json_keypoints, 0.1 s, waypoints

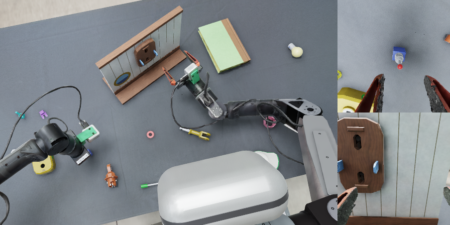R 567 -62 156, 91 41 11, 41 -91 3, 89. L 354 329 105, 1 -2 -100, -90 -44 0, 41. Camera 164 69 1029, 26 -7 -96, -25 -97 0
{"right": {"points": [458.1, -111.4, 143.0, 544.7, -12.7, 154.5, 589.1, -112.2, 157.5]}, "left": {"points": [352.4, 331.8, 225.0, 326.4, 315.6, 105.0, 380.9, 342.7, 105.0]}}

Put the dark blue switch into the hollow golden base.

{"right": {"points": [458.0, -111.2, 142.3, 544.2, -12.2, 154.8, 589.1, -111.9, 156.6]}, "left": {"points": [358.5, 334.9, 218.0, 332.9, 322.0, 97.7, 386.7, 348.5, 98.4]}}
